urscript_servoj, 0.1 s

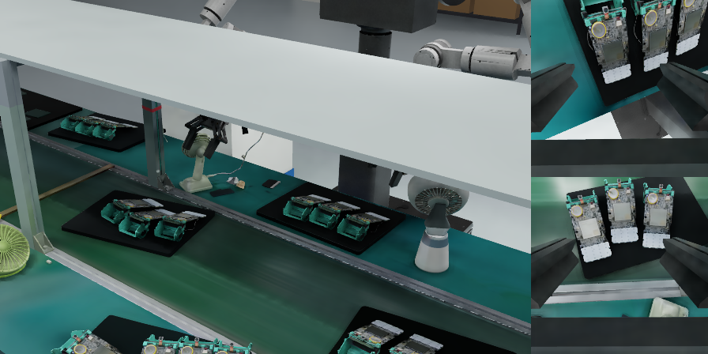R joints 132 -73 -128 -98 8 95 59, 523 -240 178, 64 -6 -76, -5 -100 3, 73. L joints 42 49 -19 -118 -61 71 -71, 328 256 175, -2 -27 -96, -29 -92 26, 72. Camera 1783 984 934, -71 -55 -43, -61 79 0
servoj([2.3088, -1.2789, -2.2368, -1.7113, 0.1476, 1.6593, 1.0343]) # right
rq_move(5) # right
servoj([0.7253, 0.8512, -0.3323, -2.0522, -1.0636, 1.2372, -1.2331]) # left
rq_move(6) # left

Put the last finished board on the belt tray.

servoj([2.2836, -1.3213, -2.2410, -1.8477, 0.1262, 1.7948, 1.0518]) # right
rq_move(0) # right
servoj([0.7340, 0.8513, -0.3291, -2.0621, -1.0492, 1.2363, -1.2436]) # left
rq_move(0) # left
